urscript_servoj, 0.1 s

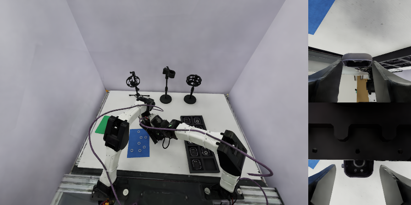R joints 51 108 82 -33 7 11, 286 40 93, 42 35 -84, 64 -77 0, 63. L joints -27 128 110 -81 19 -64, 309 57 86, -27 -22 -94, 63 -78 0, 43. Camera -77 43 832, 66 2 -75, 0 -100 -3
servoj([0.8976, 1.8781, 1.4309, -0.5733, 0.1156, 0.1861]) # right
rq_move(73) # right
servoj([-0.4684, 2.2391, 1.9247, -1.4115, 0.3266, -1.1245]) # left
rq_move(130) # left

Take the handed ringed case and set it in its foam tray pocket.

servoj([0.8967, 1.8781, 1.4309, -0.5733, 0.1158, 0.1861]) # right
rq_move(186) # right
rq_move(255) # left
